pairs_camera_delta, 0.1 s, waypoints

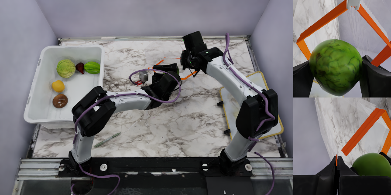R 165 -171 962, 7 -19 98, -5 98 19, 2. L 117 -117 987, 12 -64 76, 3 -76 -64, 68. Camera 970, -2 -50 -87

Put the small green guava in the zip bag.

R: position x=+0 y=+0 z=+0 rotation rx=+0.2 ry=-0.1 rz=-0.1 grip=-2 | L: position x=+0 y=+0 z=+1 rotation rx=-0.1 ry=-0.2 rz=+0.1 grip=-16
